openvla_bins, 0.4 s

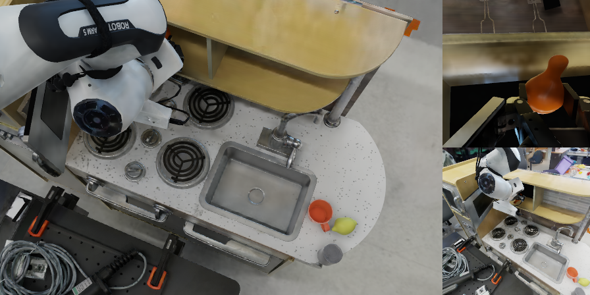R -128 -217 918, 11 -51 85, -97 -26 -2, 42. Camera 1081, 0 -34 -94

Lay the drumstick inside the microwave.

130 122 136 128 128 128 8
